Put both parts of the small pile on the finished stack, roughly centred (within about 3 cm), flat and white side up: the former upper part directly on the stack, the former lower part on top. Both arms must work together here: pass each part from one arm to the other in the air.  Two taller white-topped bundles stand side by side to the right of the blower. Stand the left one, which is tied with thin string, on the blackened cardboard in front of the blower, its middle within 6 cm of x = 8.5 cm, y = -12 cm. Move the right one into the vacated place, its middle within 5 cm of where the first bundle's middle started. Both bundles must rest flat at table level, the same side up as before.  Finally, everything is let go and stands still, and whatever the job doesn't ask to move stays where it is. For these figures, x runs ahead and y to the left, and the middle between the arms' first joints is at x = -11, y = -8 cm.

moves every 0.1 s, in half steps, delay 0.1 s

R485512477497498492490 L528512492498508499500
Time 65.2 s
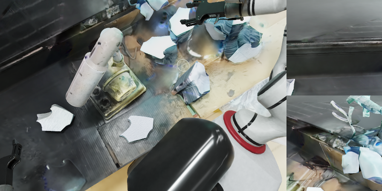C578 R537662361423558527534502594064e604640293 L394660245458557571587503549063e466650174

R472526452494496482490 L554524486496516499500
R461538429494492476494 L579536478494520498500
R456544420492490475500 L593542477495522496500
R449548412491490471500 L602548474495524496500e564502450
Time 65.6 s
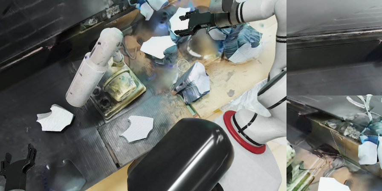C578 R530669347432571520530502595055e602641293 L409667242469560574593504535063e473651169

R448548410490490468500 L606548472495526496500e565496443
R449546409492488469500 L604550468493526496500
R451546410493490471500 L605550469493528496500
R452546409495490469500 L606550472494528495500
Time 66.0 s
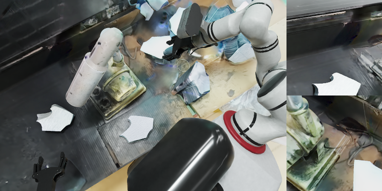C578 R520680328450586510526504597055e592643298 L431677236486564576599505514063e486650161

R453546407492490469500 L606550472494526495500e559482461
R453542404495492472500 L606552472494526495500e561476457
R456540401497494473500e407502523 L601552468493526496500
R458538398497494476500e408498516 L593548472493522496500
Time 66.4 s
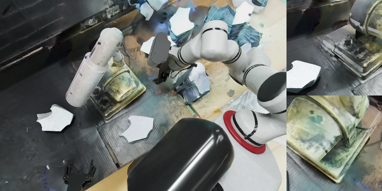C578 R511690307470595503523504597055e574646302 L453688230503567574600503493063e498647155

R463538405500494476500 L588544478494520495500
R463534405500494479500 L574538479495518496500e533472468
R466530408498494480500 L564534481495516496500e524468460
R473526421499496483500e427488487 L548528481494512498500
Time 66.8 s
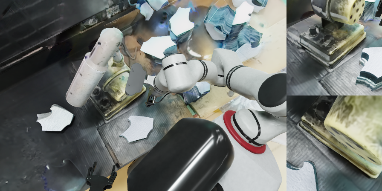C578 R504699286489599501522501598055e554645300 L470696226516570570597500478063e506644152

R476522432499496486500e437480496 L537520487496508499500
R482516450499496489500 L519510493
R484512457499498492500 L506502500e495484475
R490506475e476488500 Le491484474
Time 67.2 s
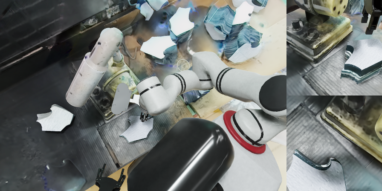C578 R501702276497600501521500598055e545644298 L474698225518571568597500475063e508641149

R495500490e491490511
hold
hold
hold
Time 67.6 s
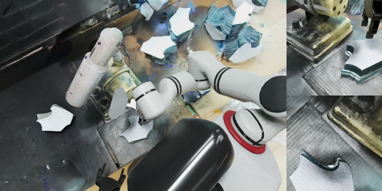C578 R501702275497600501520500598055e543643298 L474698225518571568597500475063e507640147

hold
R479508497502506507500
R456514493504514514500
R441518489504520520500
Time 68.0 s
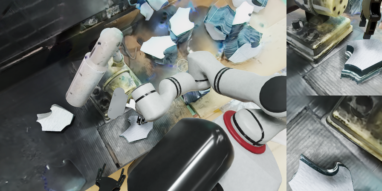C578 R495704275490599504527499596055e542643297 L474698225518571568597500475063e507640147

R435520487506520521500e487492502
R452530488504514514500e491488513
R470536498502506510500
R487536502502504504500
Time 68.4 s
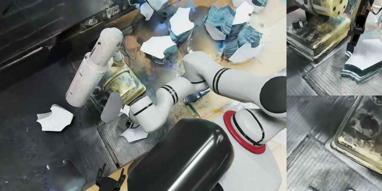C578 R486710273481598507536500593055e541642297 L474698225518571568597500475063e507640147

R500532500
R509520492e500488521
R516512490e499482528
R508504499502498501460
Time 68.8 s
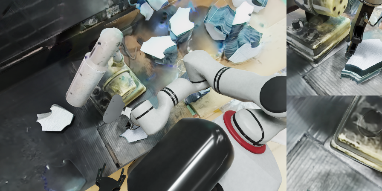C578 R488714272481598508537500593055e542642299 L474698225518571568597500475063e507640147

R502502501500500500460
R499500502500500500460
R500500503500500500477
R500500500500500500483
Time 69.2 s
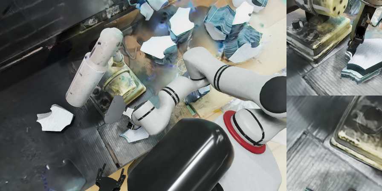C578 R488714273481598508537500593018e542641300 L474698225518571568597500475063e507640147

R500500500500500500483
R500500500500500500483
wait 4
R489492480500484500490
R477486462500468500490
R467480443500458500490
R463476439502452501490e439456498
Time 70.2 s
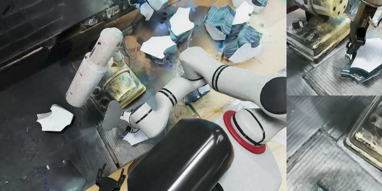C578 R484712265480598504513499599018e535637299 L474698225518571568597500475063e507640147

R457474439502448501490e435446499
R454476452503448500490
R442478466500452500490
R435480471494454500490
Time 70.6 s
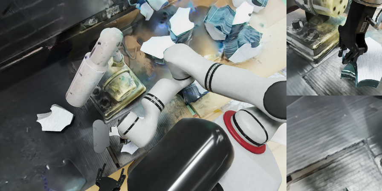C578 R475708256480598498478498598018e526629298 L474698225518571568597500475063e507640147

R442484482494464500490e462450499
R452488491497472500490e464450498
R473492498499484502490
R490496499
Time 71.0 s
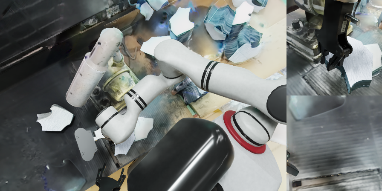C578 R466705253481598491458501591018e520622297 L474698225518571568597500475063e507640147

hold
hold
L510516522500502500500
L519532545502504501500
L520530557
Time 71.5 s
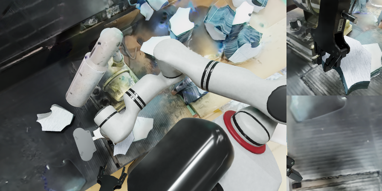C578 R465705253481598490458501591018e519621297 L477702230519571568596500474063e507641149

L517522557e489508507
L512512547e479500490
L507508529
L501504514502502501460
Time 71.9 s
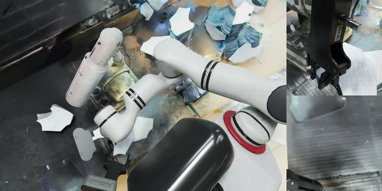C578 R465705253481598490458501591018e519621297 L479705238519571568597500474063e507643151

L499500507502502501460
L502500501500500500460
L502500501500500500460
L502500501498500499460e494498495
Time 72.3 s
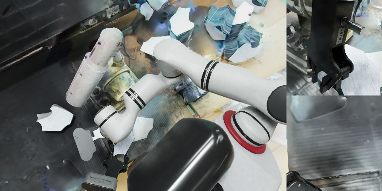C578 R466705253481598490458501591018e519621297 L479705239518570569596501474044e506643151

L503500500498500499460e494498495
hold
hold
hold
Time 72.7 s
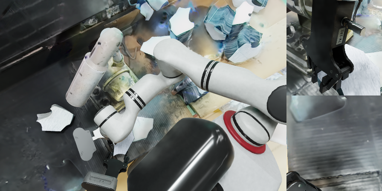C578 R466705253481598490458501591018e519621297 L479705239518570569597500474044e506643151

hold
R500500500500500500518
R500500500500500500518
R500500500500500500514
L496498502
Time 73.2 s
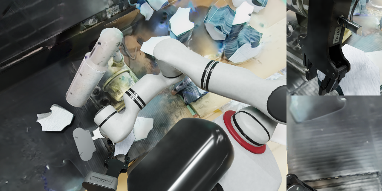C578 R465705253481598490458501591034e519621297 L480705239519571568596500473044e506643150

L496500502
L496500502
R500500500 L500500500
hold
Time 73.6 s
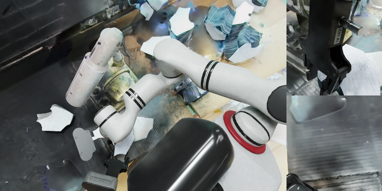C578 R465705253481598490458501591034e519621297 L479705239519571568596500474044e506643150

hold
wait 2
R500484500
R500470500
R499462502 Le483492480
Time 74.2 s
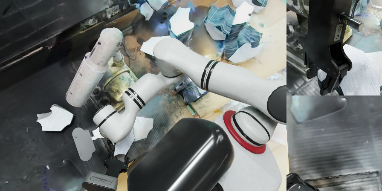C578 R465702253481598490458501591034e519620298 L479705239519571568596500474044e506643150

R499460502 Le478490476
R516468509501506498500e496470520 L488498474500494500490
R534476516503514497500e503474527 L476494451500484500490
R553494527504518495520 L443494472498472499490
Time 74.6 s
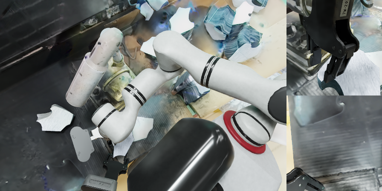C578 R469696254482598492463501593034e519617300 L477704234515570569598501478044e505641148

R566512528505522494520 L416488512500466497490
R581528535507530492512 L397482546502466501490
R585532536505534491500 L393480561500466503490e448532527
R578532541502532489500 L394480562502466504490e444530526
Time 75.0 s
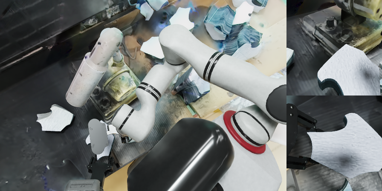C578 R485700260486599499484499599053e524619305 L457702240497571570600498506044e503644151

R567530542500530487500 L399482556500470506490
R556526540501524490500 L416486546500474503490
R549524534499520492500 L426486540502480504490
R539520528500518494500 L443490530502484501490e448504503
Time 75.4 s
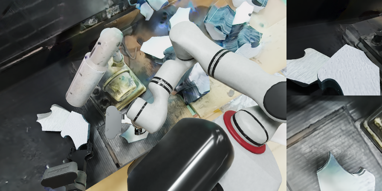C578 R497705268494600500502500600053e531623310 L439699249482571568596499526044e494649158

R532516525500514494500 L454490526502486501490e448498490
R515508513500506497500 L474494515500496506490
R506502505 L491494508
L497498503
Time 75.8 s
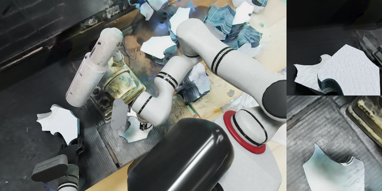C578 R501707271496600500507500600053e535624312 L433698252477571567595500532043e489650159

L497498503
L499496504
L499496504
L500496503
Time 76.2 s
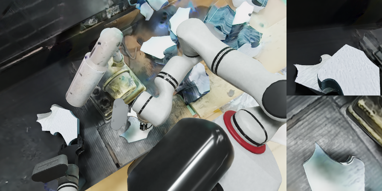C578 R501707271496600500508500600053e535624312 L433698252477571567595500532043e488650159

hold
hold
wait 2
R475508505498516511500 L475506510
R451516508496532526500 L452510519
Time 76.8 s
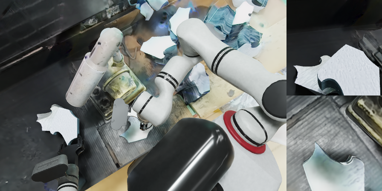C578 R499708271493600500513501599053e537626312 L432699253478571567595500532043e485650159

R443520509497536531500 L432512524
R444520507495534530500 L427512530e424490512
R453528502495528525500 L433518526503500503490e433488511
R465536501497522519500 L442522524
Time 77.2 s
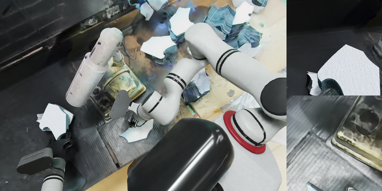C578 R488712274472596503537508593053e543632312 L417702258477570568595501532043e474649163

R481538497499512510500 L464534514
R495536493 L477534512
R508524491 L492532503
R515512489 L500524503
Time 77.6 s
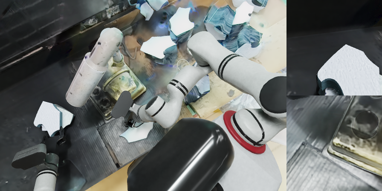C578 R486719274468595504541510591053e547636310 L412709260476570568595501532043e469649165

R509504489497500500460 L502514501500500500520
R502500494497500500460 L501508498500500500520
R500500497500500500460 L501506498498500499517
R500500500500500500478 L500504497498500499505
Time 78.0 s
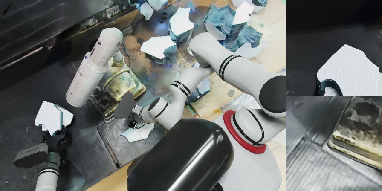C578 R488720273468595504541510590019e548637309 L412710261477569568595500532061e469649166

R500500497500498500482 L500504497
R500500497500498500482 L501504496
R500500497500500500482
hold
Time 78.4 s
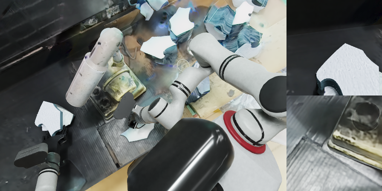C578 R487720272468595503539510591019e546636310 L413710260477570568595500532062e469649164

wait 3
R492488485500488500490 L503480490
R485474471500476500490 L507460477
R475460452500464500490 L521458460499504502500
R470454446501456498490 L540464447500508500500
R468450439501454498490 L570482436498514499500
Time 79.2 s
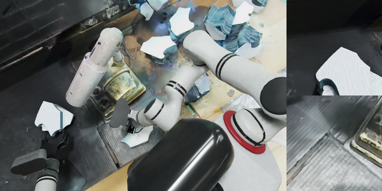C578 R482711262469595495512509599019e538631309 L419701252480569569596501527062e474646156

R470450440501454498490 L590498429497520497500
R464456440500454497490 L601504426498522496500
R459462444498454499490 L598500426500520497500
R437488454497458500490 L598500426500520497500
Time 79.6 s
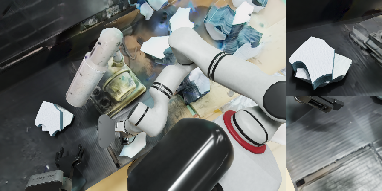C578 R474704251474595485477509597019e527624305 L440701238492570571599502510062e485639143

R419512465496462502490 L598500426498522496500
R421518475496468502490 L591502431498520496500
R433516474496474502490 L585502438497518497500e557464473
R447514479496482502490 L572502446497514497500e551472483
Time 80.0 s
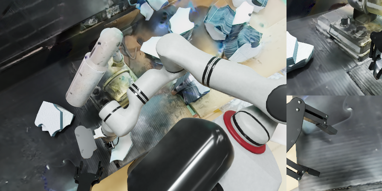C578 R460707248477595479456509589019e520620299 L456701226503571571600501495062e494632135

R460512479497484500490 L560502454500512497500
R479506487497492500490e480482480 L547502464500508497500
R495498490e489482498 L538502472500506497500
R497496500 L520500486
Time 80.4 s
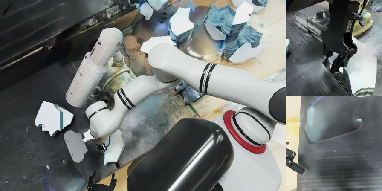C578 R455709245478595476450511586018e516619293 L466701218508571570599501487062e501627133

R496498502 L507502495
hold
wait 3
L500518521502504501500
L500538543503510505500
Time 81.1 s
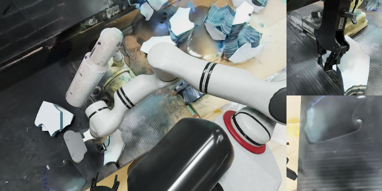C578 R455709245478594476450511586018e516618294 L468704220510570570599501485062e501629134

L501534554503512505500
L503524555503508503500
L504512548
L504504535
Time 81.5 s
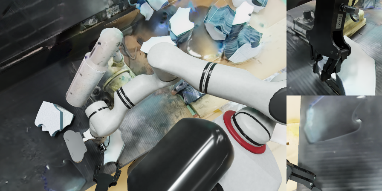C578 R455709245478594476450511586018e516618294 L468709229512570571598502481062e498634138

L502498520502500501460
L499498507502500501460
L499498502500500500460
L500498500500500500460
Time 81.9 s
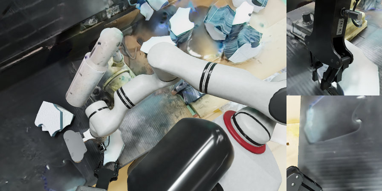C578 R455709245478594476450511586018e516618294 L469709231512569571598503481043e498636139

L500500500500500500460
L500500500500500500460
L500498500
L500498500
L500500503
L500500503
R500500500501500498517
R500500500500500500517
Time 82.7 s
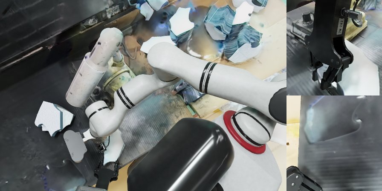C578 R455709245478595476451511586020e516618294 L469709231512569571598503481043e498636139

R500500500500500500514
hold
hold
hold
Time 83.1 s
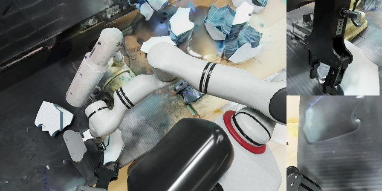C578 R455709245478595476451510586034e516617294 L469709231512569571598503481043e498636139

hold
R501484498
R501470498
R499462502
R497460503
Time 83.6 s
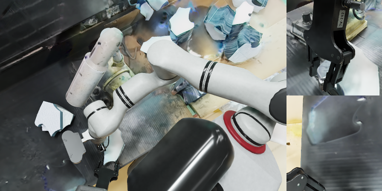C578 R455704245478595476451511586034e516615296 L469709231512569571598503481043e498636139

R513462519503500500500
R525464535506502500500e510468543
R552476553508504499529e526472559 L484494481500492500490
R572482557510506501529 L469488463500484500490
